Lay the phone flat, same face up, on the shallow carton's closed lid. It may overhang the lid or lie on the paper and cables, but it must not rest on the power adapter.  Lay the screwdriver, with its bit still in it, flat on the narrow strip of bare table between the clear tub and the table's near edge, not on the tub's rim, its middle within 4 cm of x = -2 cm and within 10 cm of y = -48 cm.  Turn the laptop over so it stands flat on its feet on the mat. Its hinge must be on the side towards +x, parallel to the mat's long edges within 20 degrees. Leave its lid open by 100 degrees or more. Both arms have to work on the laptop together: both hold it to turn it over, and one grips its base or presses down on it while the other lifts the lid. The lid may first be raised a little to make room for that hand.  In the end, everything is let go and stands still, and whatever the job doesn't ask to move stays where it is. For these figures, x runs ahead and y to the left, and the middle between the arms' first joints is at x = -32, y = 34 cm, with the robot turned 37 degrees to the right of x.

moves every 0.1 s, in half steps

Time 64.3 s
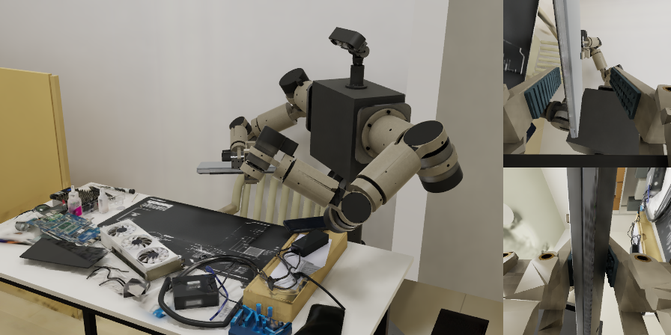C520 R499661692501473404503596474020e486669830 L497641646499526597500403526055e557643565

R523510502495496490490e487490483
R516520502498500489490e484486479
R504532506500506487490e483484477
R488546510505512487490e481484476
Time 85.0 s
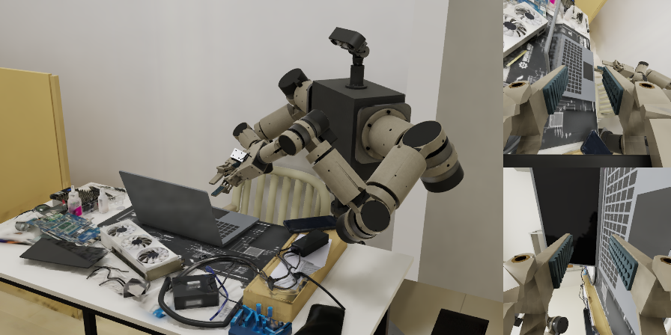C520 R465685700448521417511598518039e490675828 L483642626455550574543439567039e566644557

R499494497501502498500
R498494499
R499494497 Le495510509
R499494497 Le495510509
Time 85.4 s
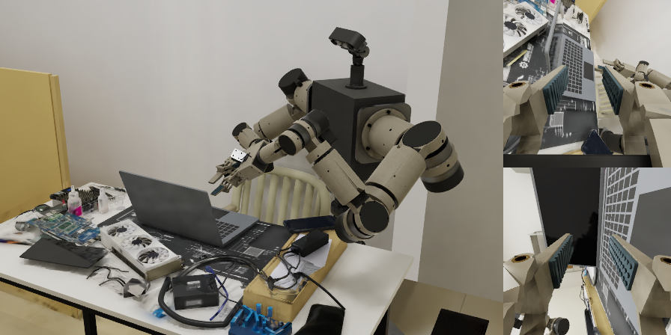C520 R465684700447522418512598518039e489675827 L483642626455550574543439567039e565645557

R499494497e510512497
R498494499e511514498
R500496500
R501494498
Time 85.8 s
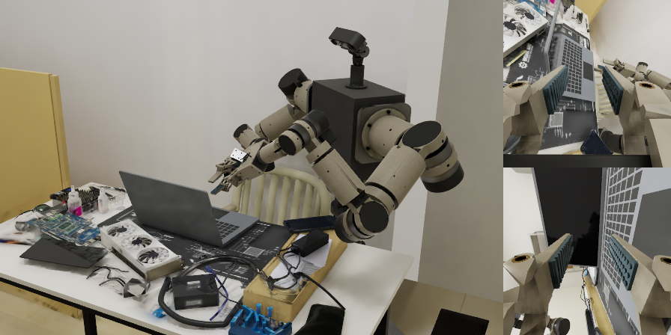C520 R465683700447522418512598518039e490676827 L483642626455550574543439567039e565645557

R499494497
R498494499
R498494499
R498496499e508512495
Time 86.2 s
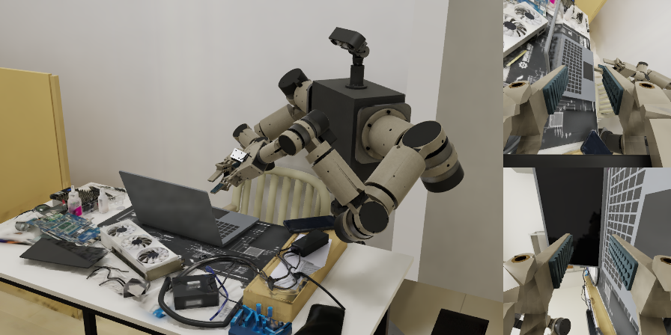C520 R464682699447522418512598518039e490676826 L483642626455550574543439567039e565645558

Re510512495
hold
hold
hold
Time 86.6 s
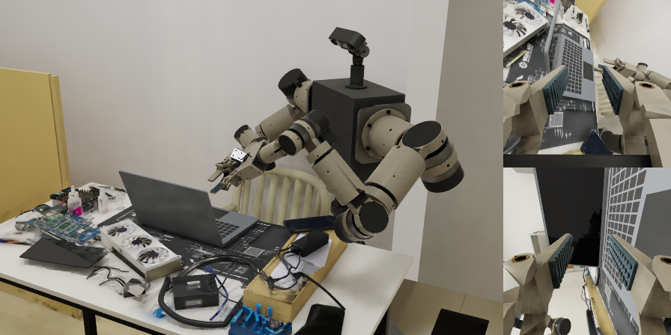C520 R464682699447522418512598518039e491677826 L483642626455550574543439567039e565645558

hold
hold
hold
hold
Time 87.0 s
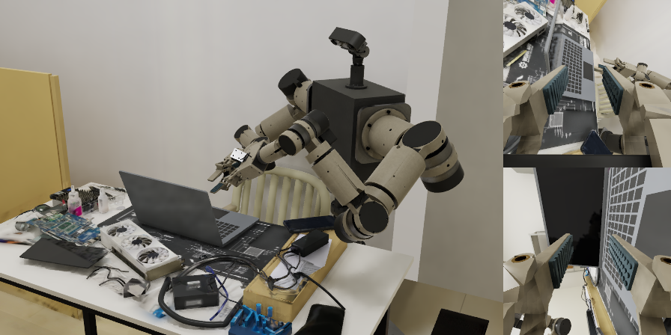C520 R464682699447522418512598518039e491677826 L483642626455550574543439567039e565645558

hold
hold
hold
hold
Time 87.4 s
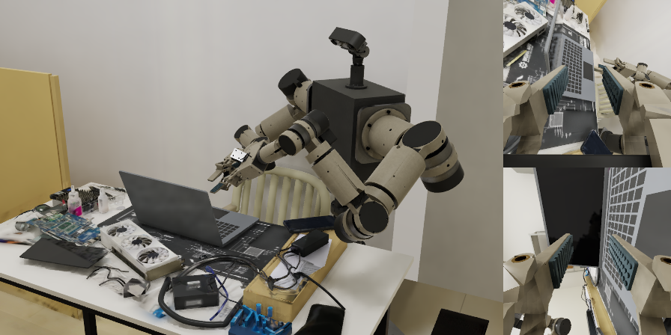C520 R464682699447522418512598518039e491677826 L483642626455550574543439567039e565645558

hold
hold
hold
hold
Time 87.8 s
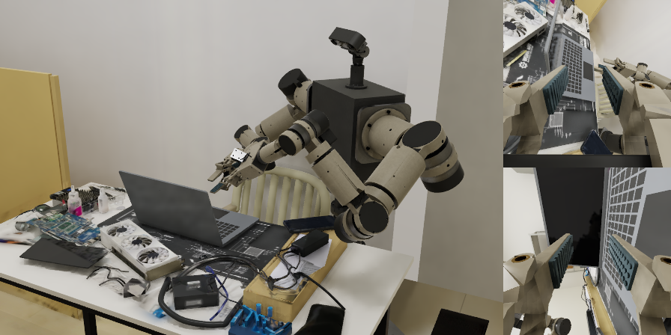C520 R464682699447522418512598518039e491677826 L483642626455550574543439567039e565645558

done
